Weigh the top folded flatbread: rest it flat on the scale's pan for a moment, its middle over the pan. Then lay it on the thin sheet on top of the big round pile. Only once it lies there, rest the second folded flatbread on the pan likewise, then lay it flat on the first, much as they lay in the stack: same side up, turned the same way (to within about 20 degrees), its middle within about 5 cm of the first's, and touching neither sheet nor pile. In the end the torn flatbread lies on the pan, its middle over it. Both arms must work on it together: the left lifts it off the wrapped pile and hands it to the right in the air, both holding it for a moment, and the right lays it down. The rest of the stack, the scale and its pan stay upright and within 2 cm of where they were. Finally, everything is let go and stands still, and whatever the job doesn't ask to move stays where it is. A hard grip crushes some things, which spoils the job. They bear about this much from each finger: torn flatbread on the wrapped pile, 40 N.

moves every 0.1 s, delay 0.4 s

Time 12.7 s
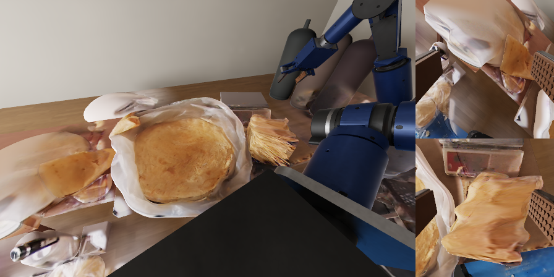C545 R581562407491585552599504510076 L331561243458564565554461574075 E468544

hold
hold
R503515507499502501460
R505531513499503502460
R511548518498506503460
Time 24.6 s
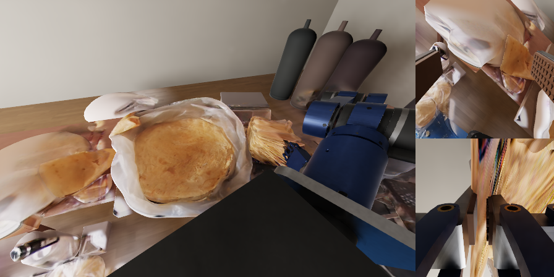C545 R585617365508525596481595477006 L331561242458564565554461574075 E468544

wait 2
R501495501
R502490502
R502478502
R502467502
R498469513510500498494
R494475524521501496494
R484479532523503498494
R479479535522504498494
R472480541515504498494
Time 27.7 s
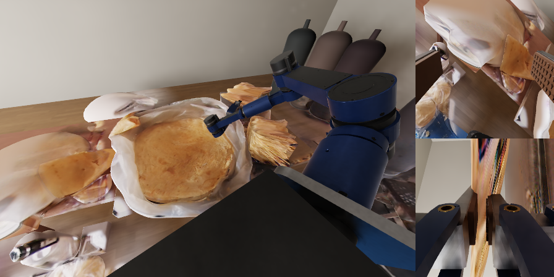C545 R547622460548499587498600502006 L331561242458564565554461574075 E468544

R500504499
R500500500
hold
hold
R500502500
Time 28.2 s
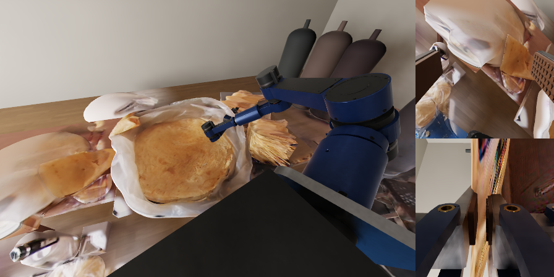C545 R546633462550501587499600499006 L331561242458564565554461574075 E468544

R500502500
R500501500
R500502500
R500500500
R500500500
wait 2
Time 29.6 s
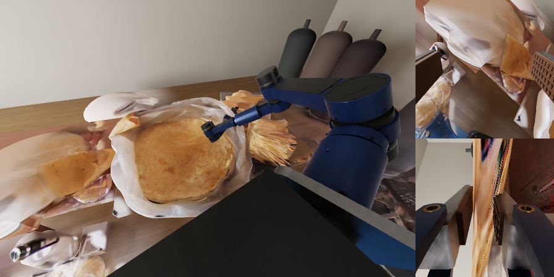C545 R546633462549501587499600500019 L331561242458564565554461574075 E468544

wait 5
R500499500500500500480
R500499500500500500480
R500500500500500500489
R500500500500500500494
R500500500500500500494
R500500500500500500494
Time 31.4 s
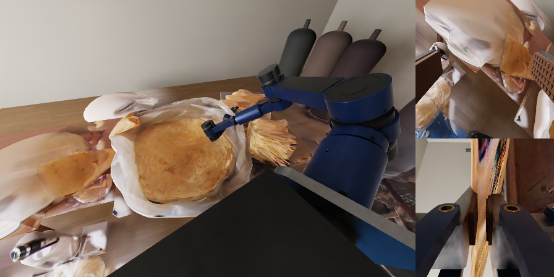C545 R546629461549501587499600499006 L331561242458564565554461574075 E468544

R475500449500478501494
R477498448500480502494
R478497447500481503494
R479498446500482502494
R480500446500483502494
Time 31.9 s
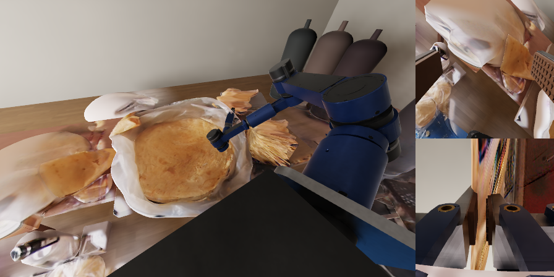C545 R533625443519499598500600501006 L331561242458564565554461574075 E468544

R482504445500484501494
R483507444500484500494
R487509443499484499494
R489510442499484499494
R492508441500485499494
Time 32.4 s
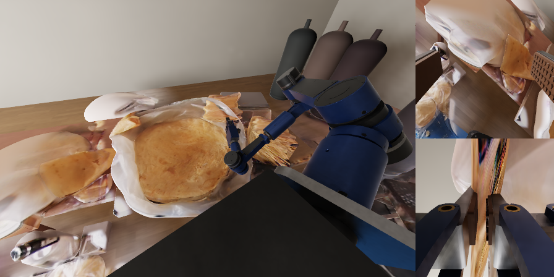C545 R521624415486498599496600502006 L331561242458564565554461574075 E468544

R494507440500486499494
R496507441500486500494
R496506441501486500494
R498511441501485499494
R499516442500485499494
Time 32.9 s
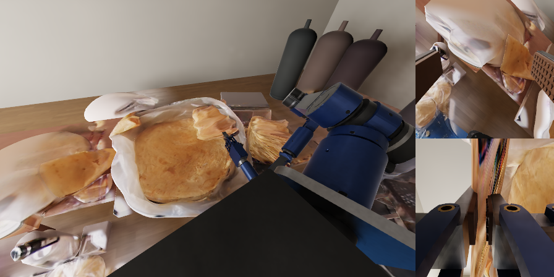C545 R515627384458497591497600501006 L331561242458564565554461574075 E468544

R501521444499485498494
R501525445499485497494
R502528457499489497494
R503529468499492498494
R502525482499495499494
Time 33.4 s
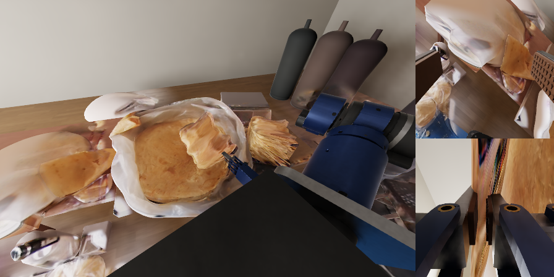C545 R512633353433497575497600501006 L331561242458564565554461574075 E468544

R501522494
R500512499
R499502499
hold
hold
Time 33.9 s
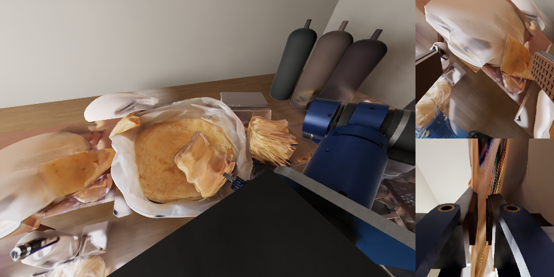C545 R514646338424500565500600500006 L331561242458564565554461574075 E468544

R500502500
R500500500
R500500500
R501500500
R501499500
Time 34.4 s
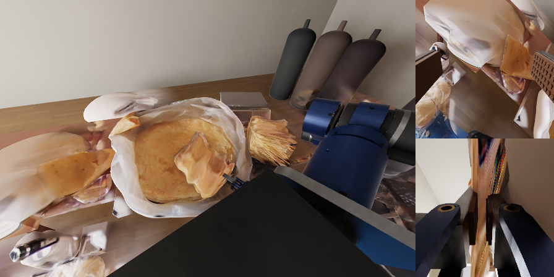C545 R513647338424500565500600500006 L331561242458564565554461574075 E468544

R501499500
R501499501
hold
hold
hold
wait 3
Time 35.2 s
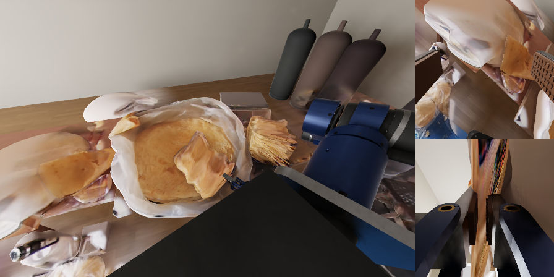C545 R513646338424500565500600500006 L331561242458564565554461574075 E468544

R504498497
R507496494
R510498491
R512500490
R508501494
R502501498
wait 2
R500501500
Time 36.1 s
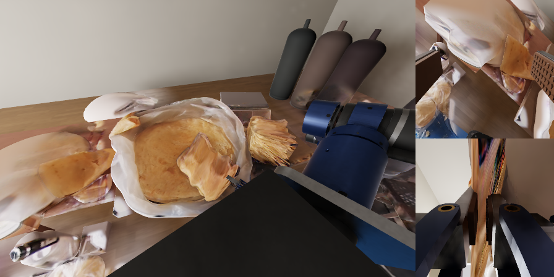C545 R518646335424501565501600499006 L331561242458564565554461574075 E468544

hold
R500501500
R500502500
R500503500
R500502500
R500502500
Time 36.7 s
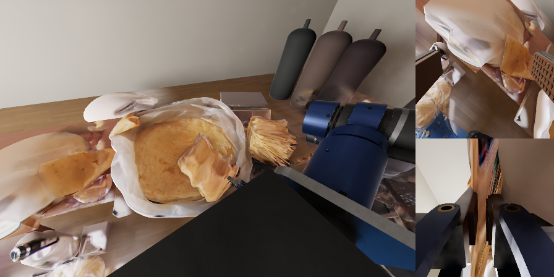C545 R518647334424501565501600499006 L331561242458564565554461574075 E468544

R500503500
R500502500
R500500500
hold
hold
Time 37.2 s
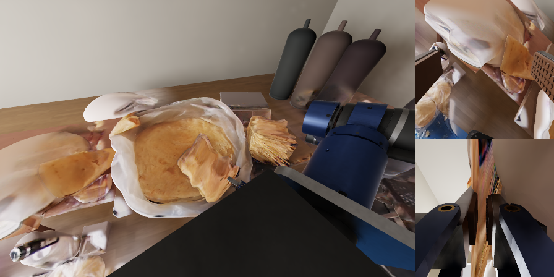C545 R518648334424501565501600500006 L331561242458564565554461574075 E468544

hold
R500499500500500500516
R500498500500500500516
R500499500500500500514
hold
R504500497
R508500494
R513500489
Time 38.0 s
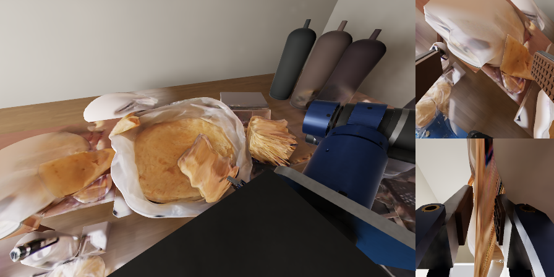C545 R518647334424501565500600499020 L331561242458564565554461574075 E468544

R517500485
R519496484
R519491483
R529482505500499498500
R538474528500499495500
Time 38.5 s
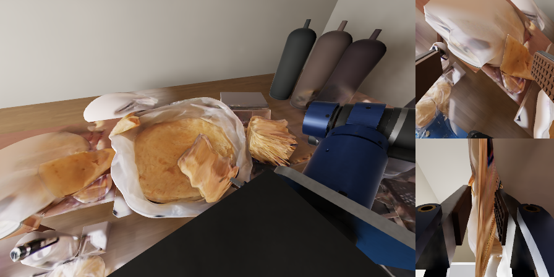C545 R523647330424500565500600500020 L331561242458564565554461574075 E468544

R537467536500498493500
R533463535500497494500
R527459535500497493500
R521456535500497492500
R514456533499496492500
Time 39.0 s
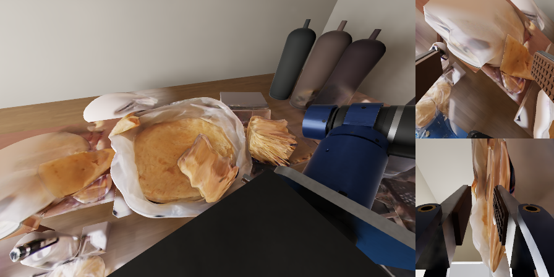C545 R538636336423505564505600499020 L331561242458564565554461574075 E468544

R508457531499496491500
R504463530499496490500
R501468529499496489500
R503475533499496487500
R506481538500497486500
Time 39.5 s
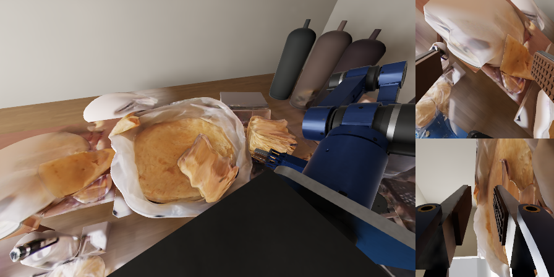C545 R547613354421516559518598498020 L331561242458564565554461574075 E468544

R508487548502498484500
R510491556503499483500
R509494556504501484500
R508498553505503484500
R506500545504504486500
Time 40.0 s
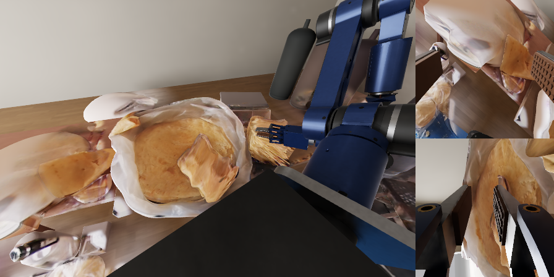C545 R550602373424536554540591495020 L331561242458564565554461574075 E468544

R505500538503504488500
R505501531502504489500
R505500528501504490500
R505500524500504490500
R505498521500503490500
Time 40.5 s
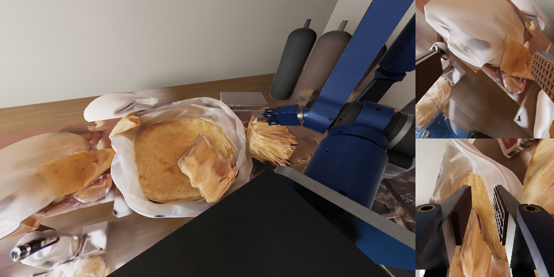C545 R556604398441554560565576495020 L331561242458564565554461574075 E468544

R506496517500503490500
R507496514500503489500
R508494511499502490540
R507492509499502491540
R511490507498502489540
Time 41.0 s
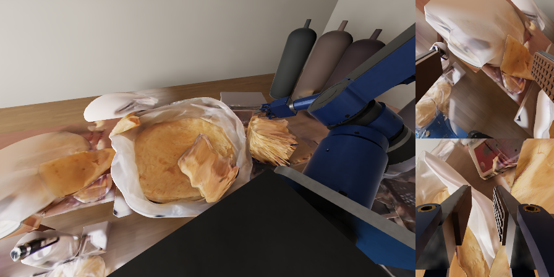C545 R562606409460566563579560488020 L331561242458564565554461574075 E468544

R511488505498501489524
R512484504498501491512
R517483503497501490505
R520479504496501490500
R522477505496500491500
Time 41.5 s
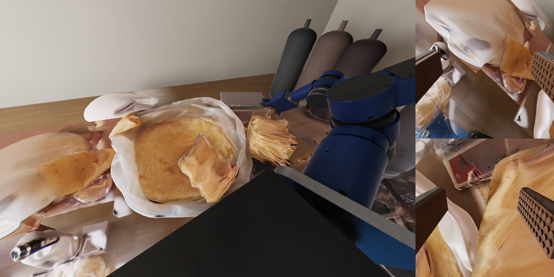C545 R570603413478576561590540482069 L331561242458564565554461574075 E468544

R520476507497499493500
R520477508496499494500
R515482508497499495500
R510485508498498497500
R506493503
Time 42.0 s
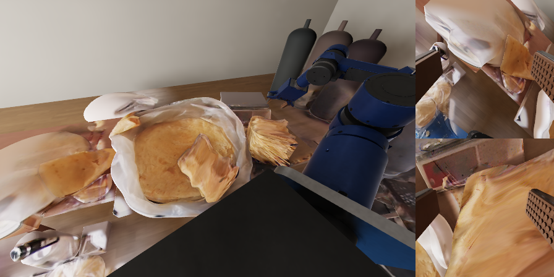C545 R583594414495584555595520478073 L331561242458564565554461574075 E468544

R500497502
hold
hold
hold
hold
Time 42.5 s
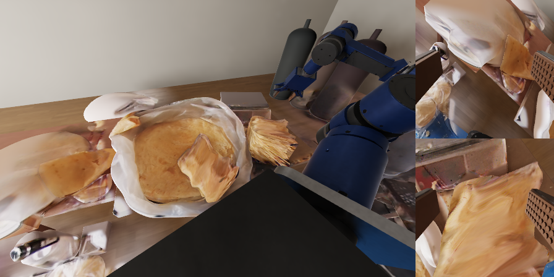C545 R588588416499586551597514479073 L331561242458564565554461574075 E468544

R502511509500500500460
R504522519500500500460
R509536527498500499460
R510544533498500499460
R511547533498501499471
R510548534499501499486
R510548535
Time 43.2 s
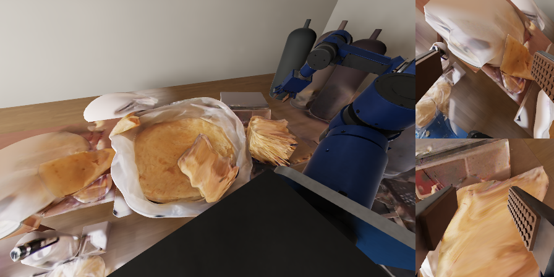C545 R589596425497585552597516480028 L331561243458564565554461574075 E468544

R510548534
R506545527
R503544521
R499540511
R496536502
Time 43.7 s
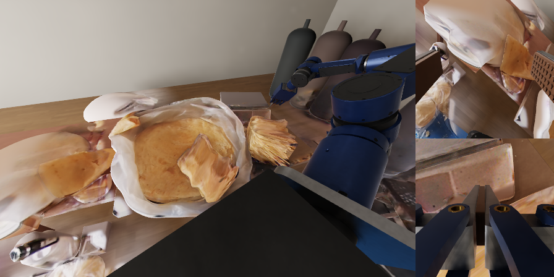C545 R593619445498585552596516479000 L331561242458564565554461574075 E468544

R497524498
R499514497
R499508498
R499506499
R499502495
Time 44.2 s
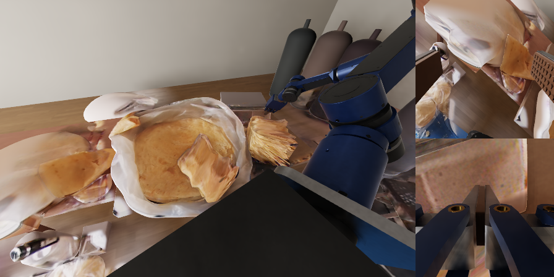C545 R592636451498586551596515479000 L331561242458564565554461574075 E468544

R499498491
R499497486
R500496484
R500495484
R499495483
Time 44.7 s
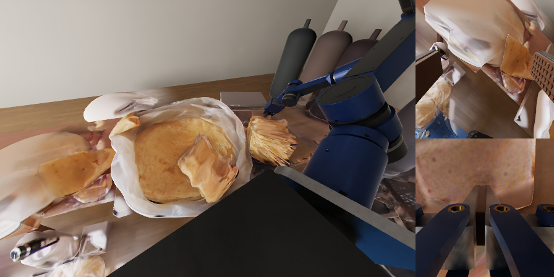C545 R592639449498586551597515479000 L331561242458564565554461574075 E468544

R499496483
R499496483
R499496485
R499497487
R500498490
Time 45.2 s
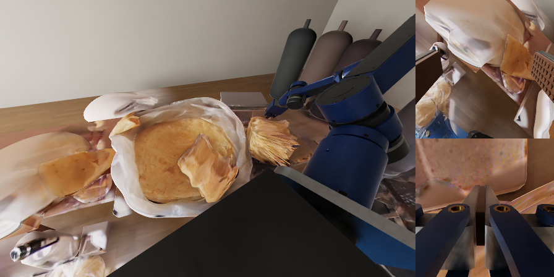C545 R591637440498586551597515479000 L331561242458564565554461574075 E468544

R500498493
R501494499
R502490504
R504481511500500500520
R506473515500500500520
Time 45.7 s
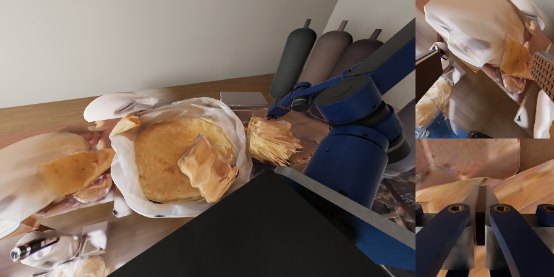C545 R591635434499586551597515479000 L331561242458564565554461574075 E468544

R510472496504505509540
R514475475508509517529
R517478464507511516518
R511479461505511516500
R507485463505511515500
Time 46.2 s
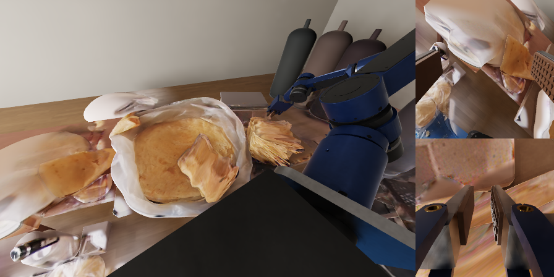C545 R592625436494585553595521478025 L331561242458564564554461574075 E468544

R509491466504511514500
R511495468504510512500
R516500466503508508500
R516499466502507507500
R515499464501507506500
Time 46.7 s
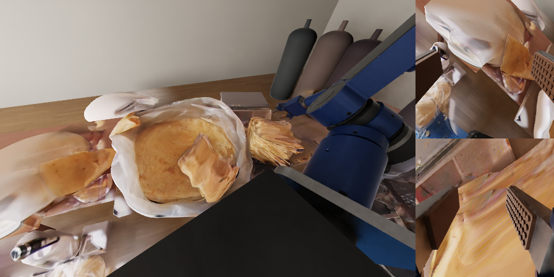C545 R595615418479572566577554465043 L331561243458564565554461574075 E468544

R512496462501506507500
R509493461501505508500
R508490459501506509500
R506487459501507511500
R508482459503509512500
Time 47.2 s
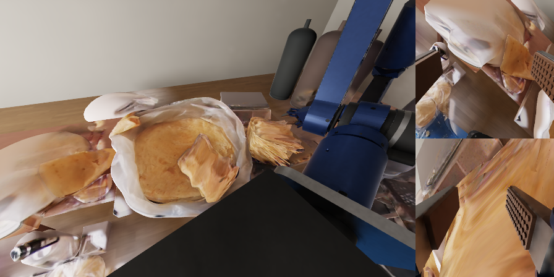C545 R600611402476564573563568462043 L331561242458564565554461574075 E468544

R509478460505511513500
R512479464509514514500
R515481467512516514500
R514493468512518513500
R511504469512518512500
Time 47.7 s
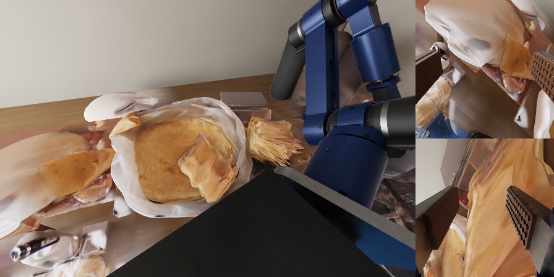C545 R602601382473552581541582461043 L331561242458564565554461574075 E468544

R499517470510518512500
R489527470507518512500
R473532473504515514500
R461536474502513514500
R459529479500510512500
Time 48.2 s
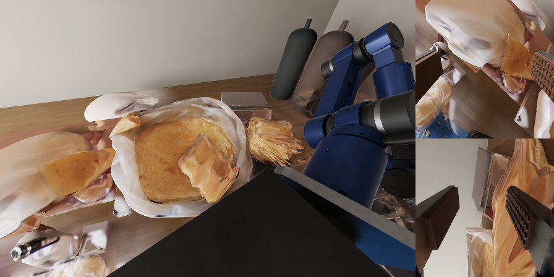C545 R607599366491528596512596473043 L331561242458564565554461574075 E468544

R460522484499507511500
R469515489499505508500
R476510492499503506500
R487504497499501503500
R496501499
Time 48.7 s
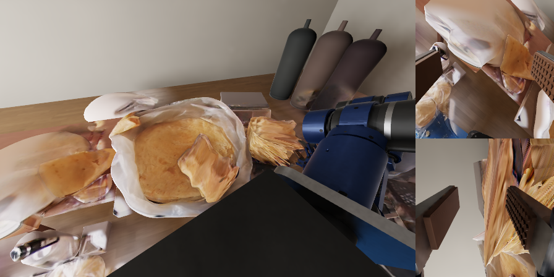C545 R589614354506524597487596477043 L331561242458564565554461574075 E468544

hold
hold
hold
R501501507500500500488
R502503513500500500488
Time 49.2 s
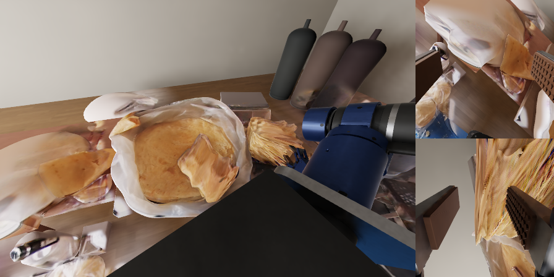C545 R583616352508526596481595476043 L331561242458564565554461574075 E468544

R501503520501500500491
R501504524
R501503523
R501502520
R500502514
R500501511
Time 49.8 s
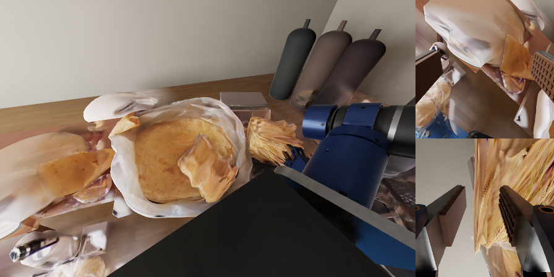C545 R584618359508525596481595476031 L331561242458564565554461574075 E468544

R500501506501500500469
R500500502501500500469
R500500500500500500480
R500500500500500500494
R500500500500500500494
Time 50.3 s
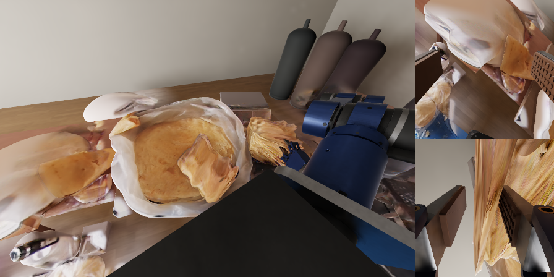C545 R585619366508524597482596477020 L331561242458564565554461574075 E468544

R500500500500500500494
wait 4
R501495501
R502489502
R502477502
R502467502
R497465515510503499494
R493466528520506498494
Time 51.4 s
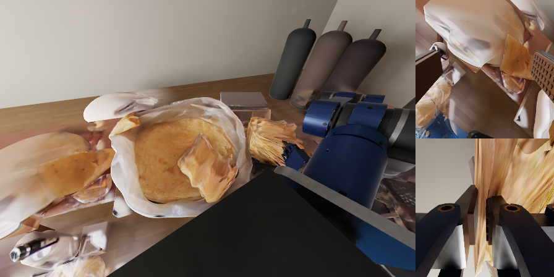C545 R585617366508525597481596477006 L331561242458564565554461574075 E468544

R480472536521506499494
R473476540518505498494
R469482545511503498494
R468487549505502496494
R473490550500503497494
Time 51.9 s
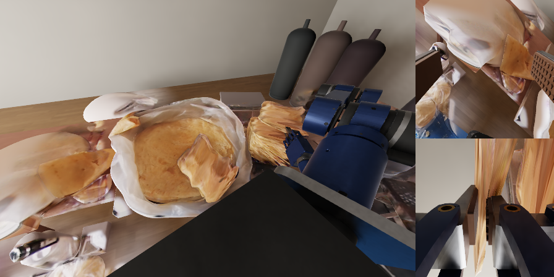C545 R582600376515502599484599500006 L331561242458564565554461574075 E468544

R478493549497504498494
R482497551497506499494
R484501554496508500494
R481506556497508500494
R479508557499508499494
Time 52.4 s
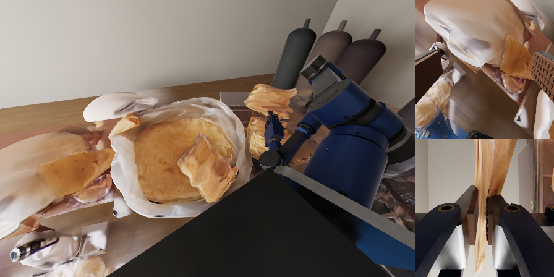C545 R568595401521496598491599506006 L331561242458564565554461574075 E468544

R477515555499507498494
R477519554500506497494
R477525551500506497494
R478530548499506497494
R480534544499506497494
